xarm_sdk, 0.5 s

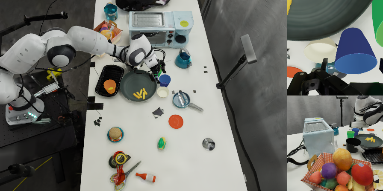R 825 -99 86, 34 -42 -84, 77 64 -1, 88. Camera 447 -711 1207, 17 42 -89, 93 -36 1
arm.set_servo_cartesian([824.9, -99.1, 86.3, -179.6, 32.6, 130.3])
arm.set_gripper_position(848)

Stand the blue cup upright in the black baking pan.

arm.set_servo_cartesian([840.5, -108.3, 67.3, -180.0, 30.1, 130.3])
arm.set_gripper_position(850)
